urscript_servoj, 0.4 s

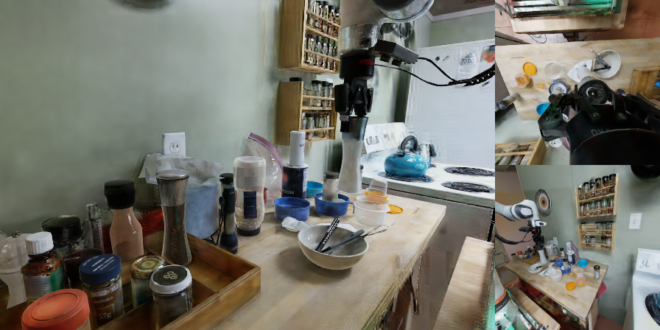R joints 1 -31 11 -145 7 114 10, 368 88 277, -1 1 -100, 5 100 1, 60. Camera 94 733 317, 68 -71 -19, -72 -69 1
servoj([0.0131, -0.5409, 0.1888, -2.5310, 0.1267, 1.9880, 0.1714])
rq_move(73)

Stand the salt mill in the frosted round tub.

servoj([-0.0601, -0.5894, 0.0696, -2.5961, 0.0469, 2.0135, 0.0139])
rq_move(193)
